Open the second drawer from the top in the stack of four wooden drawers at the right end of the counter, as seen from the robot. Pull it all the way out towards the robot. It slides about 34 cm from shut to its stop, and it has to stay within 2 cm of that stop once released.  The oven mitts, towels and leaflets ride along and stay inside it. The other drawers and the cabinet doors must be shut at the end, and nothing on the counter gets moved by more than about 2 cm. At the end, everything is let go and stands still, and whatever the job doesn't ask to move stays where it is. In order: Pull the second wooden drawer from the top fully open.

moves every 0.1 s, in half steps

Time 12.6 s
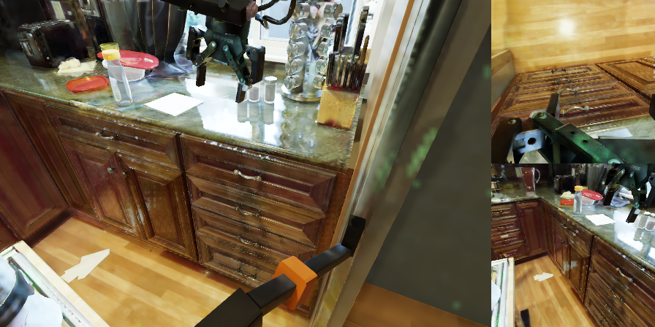C536 R489550373482598501415484550088e407466300

R500500500492546501500
R500500500483594500500
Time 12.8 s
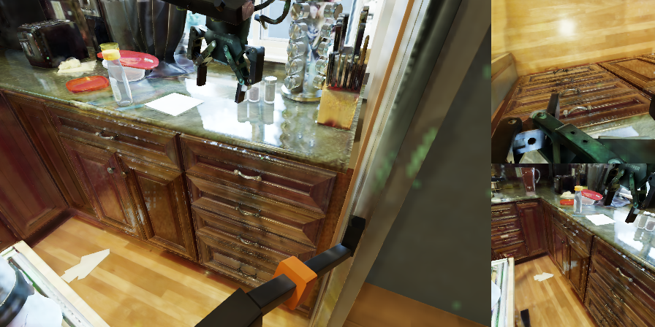C536 R489551373482598501421485559088e407466300

R500500500477624501500
R500500500482602502500
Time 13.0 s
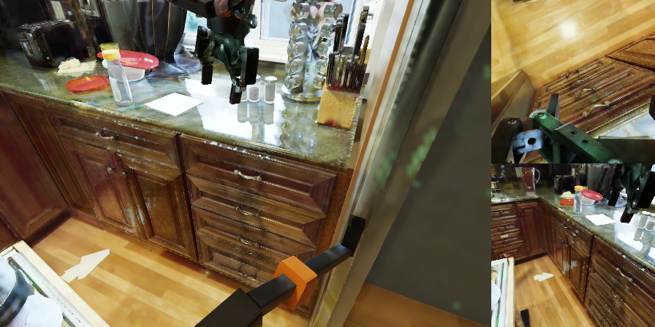C536 R489550373483598501436488576088e407466300

R498500499480610500500
R498500499479626502500
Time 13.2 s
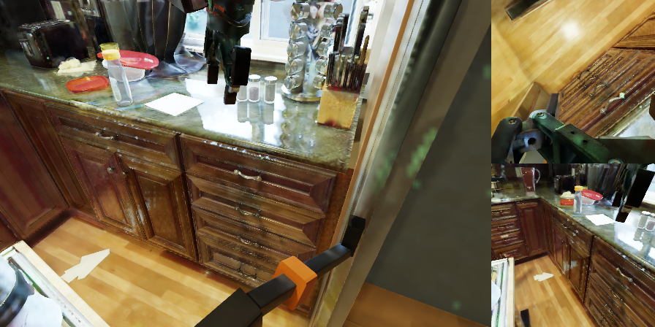C536 R489550373483599501465494593088e406466301

R498500499476638503500
R497500500482608502500
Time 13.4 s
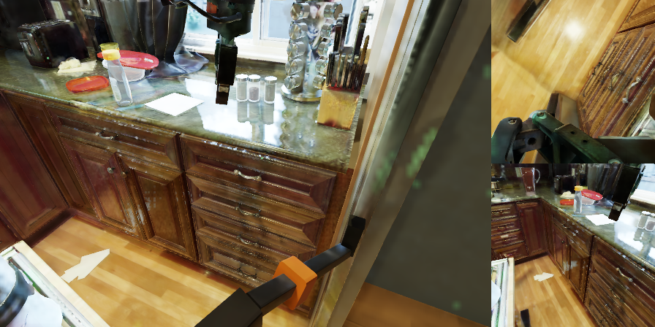C536 R489550373484599500497499600088e406466301

R496500502480614503500
R494500501480628503500
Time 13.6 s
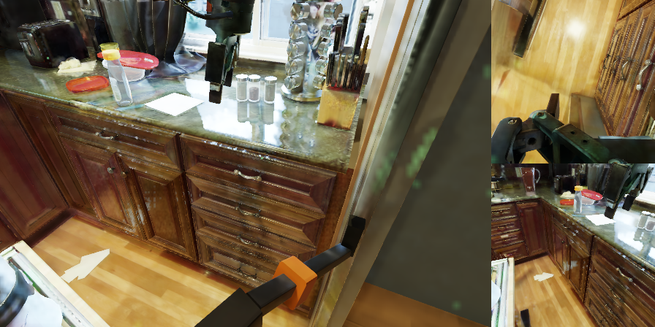C536 R489551373484599500525504597088e406466301

R494500501478640504500
R494500501482608504500
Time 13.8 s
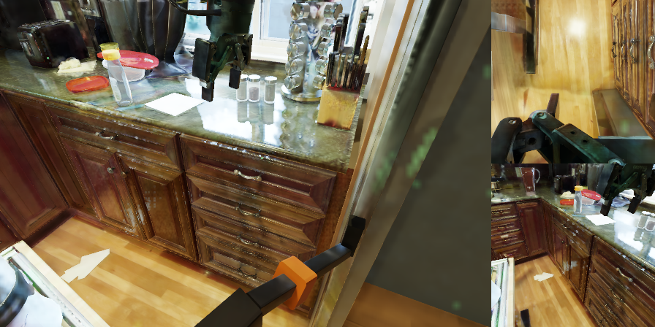C536 R490551373485599500556509583088e405466302

R493500503482614504500
R492500501479628505500
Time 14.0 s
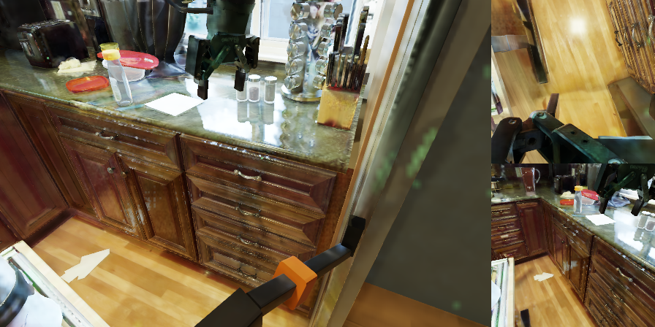C536 R490551373485599500571511570088e405466302

R492498501479640505500
R492498501484608506500
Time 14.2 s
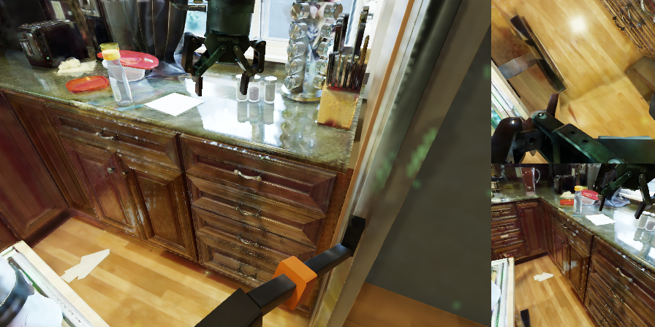C536 R490551373485599500593515535088e405466303

R490526503494582508494
R489554505503564512494
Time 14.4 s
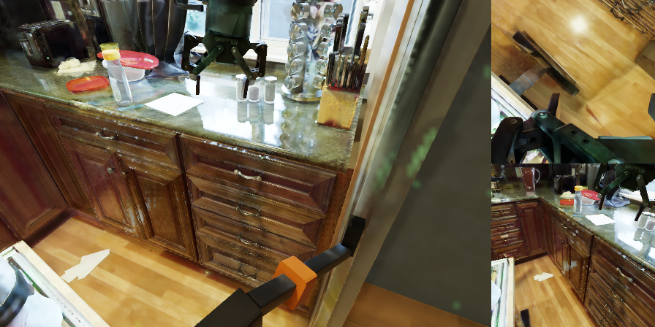C536 R490552374483599501597516515084e405466303

R493578507511560515489
R494590508514560515494
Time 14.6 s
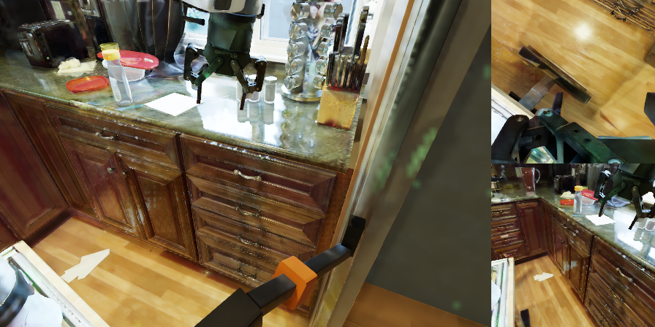C536 R489558374480598506598519502078e405466303

R495594507515558513489
R495592507515558513494
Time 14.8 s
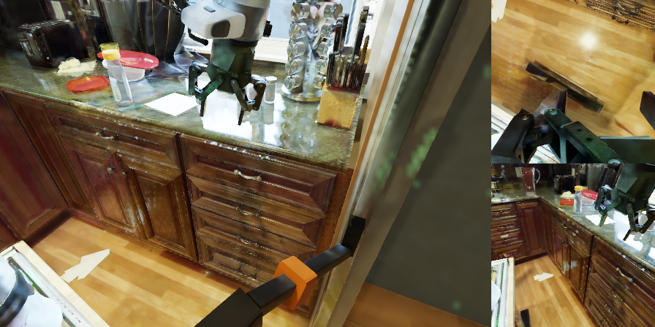C536 R489563374479597510597522492074e406466304

R494588508515558513489
R496586509515558513494
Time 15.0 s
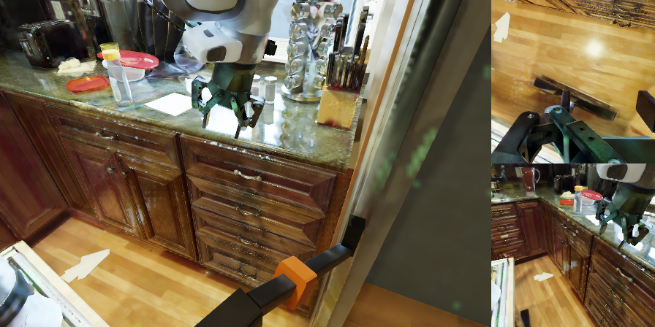C536 R489572375478596518594526476065e407466304

R496586509514558515489
R499588509512558514494
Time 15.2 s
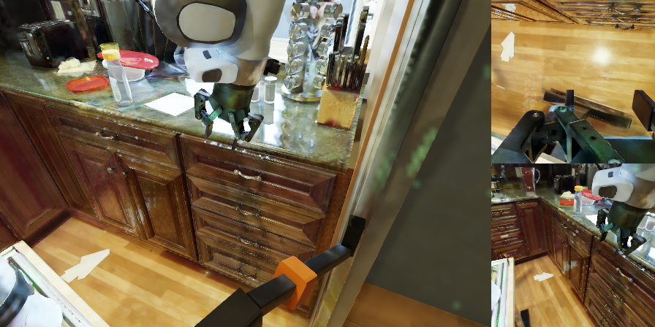C536 R489579376477594524589530465059e409466305

R500588507512558514489
R501588508511558513494
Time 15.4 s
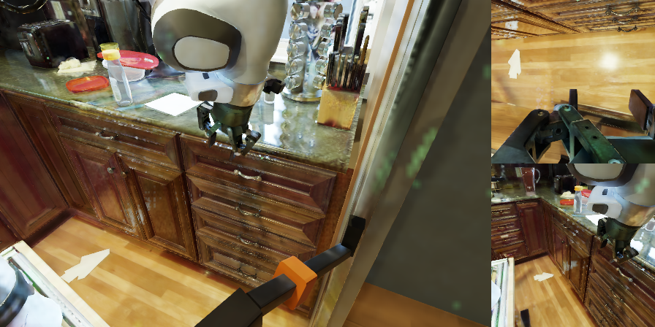C536 R489586377478593530582534454053e411467307

R501588508511558513489
R503586510510558514494
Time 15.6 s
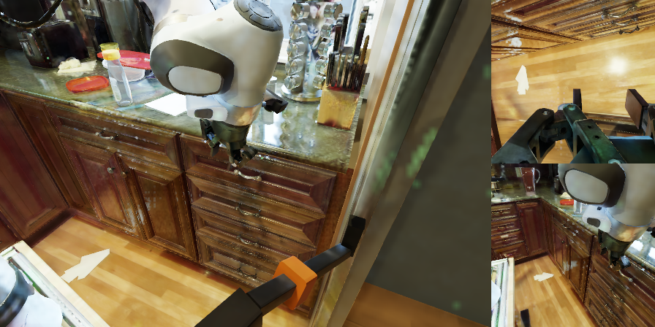C536 R489593377480591536573538444046e413467308

R502586511510558514489
R502588514510558514494
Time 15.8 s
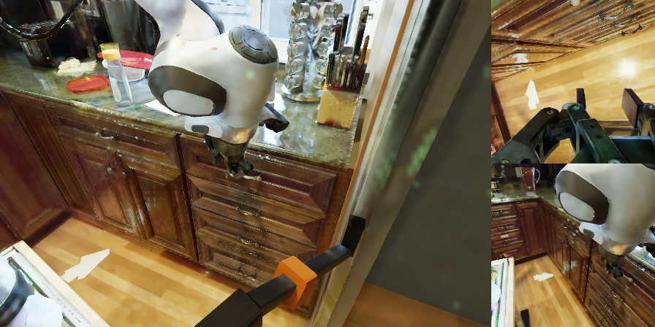C536 R489599377482589541563543435040e416468311

R503588517509558511489
R504590518509556511494
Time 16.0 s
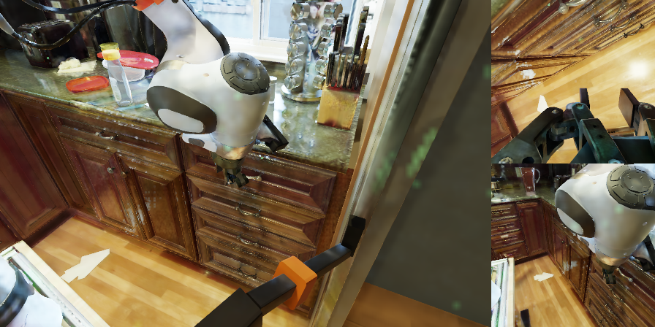C536 R489604378484588545554546429036e418469313

R504590518507554510495
R507592517509552509500
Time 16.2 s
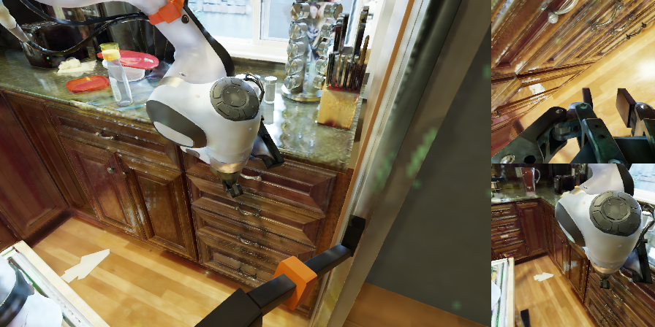C536 R489611379488586549541549423031e421470316

R510592517507552507500
R512594518507552507500
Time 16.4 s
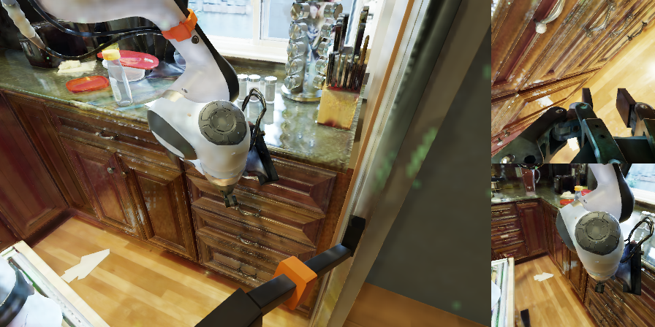C536 R488619380494585553525552419031e426473322

R516592522508552506500
R520592527508552506500
